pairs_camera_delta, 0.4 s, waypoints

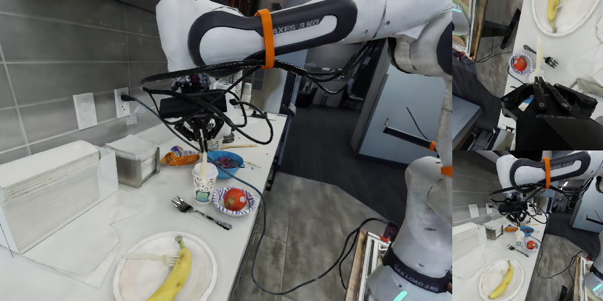R -60 -10 604, 11 80 59, -99 10 5, 8. Camera 484, 11 -91 -40

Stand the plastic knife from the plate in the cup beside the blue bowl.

position x=+13 y=-89 z=+145 rotation rx=+17.1 ry=-0.5 rz=+5.0 grip=-8
